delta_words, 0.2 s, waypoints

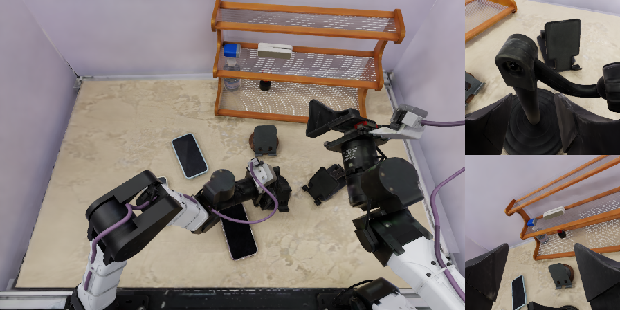R 192 466 352, -2 -15 99, 85 52 10, 92. L 110 743 313, 92 13 38, 38 0 -92, 58. Camera 802, -2 88 48, 100 2 0

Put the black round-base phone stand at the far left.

R right 0 L left 3 down 7 away 3 tipnear 1 ccw 1 tipleft 1 close 1
